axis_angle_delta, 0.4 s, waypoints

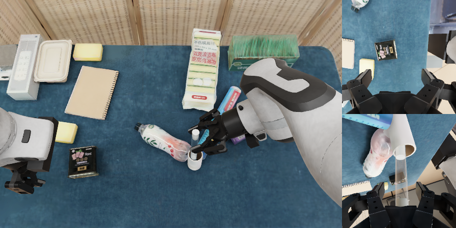R 418 -106 165, -21 79 -58, -95 -3 30, 54. L 326 247 309, -2 0 -100, -100 0 2, 85. Camera 222 -34 865, 37 0 -93, 1 -100 1

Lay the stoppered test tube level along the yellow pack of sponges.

right position: -0.3 0.3 -0.5; rotation: -0.89 -0.43 -0.16 2.0; gripper: 0.2
